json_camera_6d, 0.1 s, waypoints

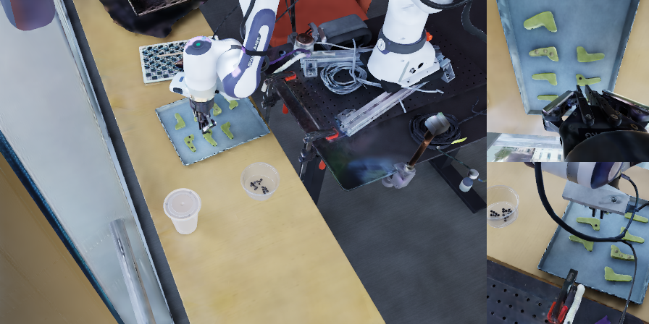R -126 -107 1543, -2 59 81, 47 72 -51, 16. Camera 1241, 0 -58 -82
{"arm": {"position": [-0.126, -0.107, 1.543], "rotation": [0.880, -0.373, 0.293, 0.474, 0.718, -0.509], "gripper": 0.016}}

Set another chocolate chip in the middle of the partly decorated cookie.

{"arm": {"position": [-0.097, -0.114, 1.499], "rotation": [0.883, -0.381, 0.274, 0.470, 0.721, -0.509], "gripper": 0.011}}
